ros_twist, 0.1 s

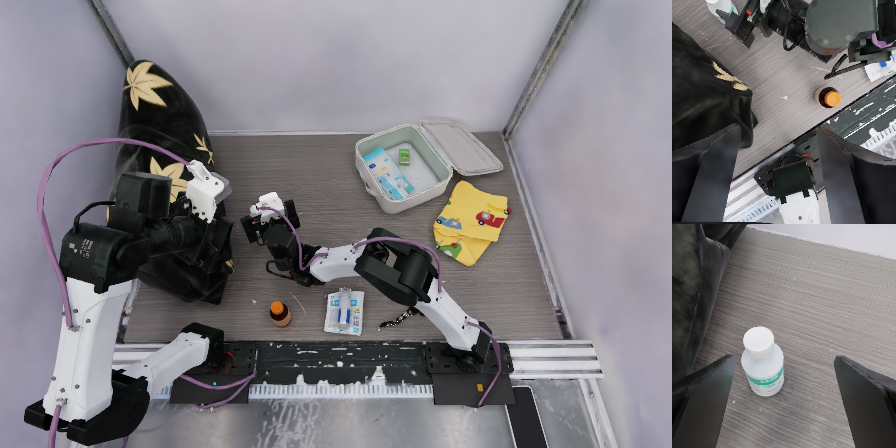R 355 193 117, 91 41 -8, 41 -91 0, 83. L 153 236 324, 54 -37 -76, -57 -82 -1, 64. Camera -178 -10 947, 51 2 -86, 0 -100 -2

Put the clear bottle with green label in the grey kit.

right_twist: {linear: {x: 0.054, y: 0.085, z: -0.144}, angular: {x: -0.01, y: 0.01, z: 0.04}}
right_gripper: {position: 0.084}
left_twist: {linear: {x: 0.000, y: 0.000, z: 0.000}, angular: {x: 0.00, y: 0.00, z: 0.00}}
left_gripper: {position: 0.065}
